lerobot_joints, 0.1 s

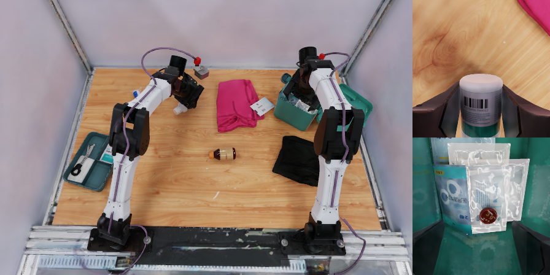R joints 1 130 118 -57 14 35, 503 -321 92, 34 -24 -91, -60 -80 -2, 82. L joints -17 138 117 -34 18 24, 538 102 45, 41 -44 -80, -72 -69 1, 44. Camera -170 18 979, 50 2 -87, 2 -100 -1
{"right_j1.pos": 0.8, "right_j2.pos": 130.1, "right_j3.pos": 117.9, "right_j4.pos": -56.6, "right_j5.pos": 13.7, "right_j6.pos": 35.0, "right_grip.pos": 95, "left_j1.pos": -16.8, "left_j2.pos": 138.4, "left_j3.pos": 116.9, "left_j4.pos": -34.5, "left_j5.pos": 17.6, "left_j6.pos": 24.3, "left_grip.pos": 51}

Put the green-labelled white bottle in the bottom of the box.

{"right_j1.pos": 1.4, "right_j2.pos": 121.6, "right_j3.pos": 119.3, "right_j4.pos": -59.6, "right_j5.pos": 11.9, "right_j6.pos": 36.1, "right_grip.pos": 95, "left_j1.pos": -15.6, "left_j2.pos": 135.2, "left_j3.pos": 118.6, "left_j4.pos": -38.0, "left_j5.pos": 24.6, "left_j6.pos": 18.3, "left_grip.pos": 0}
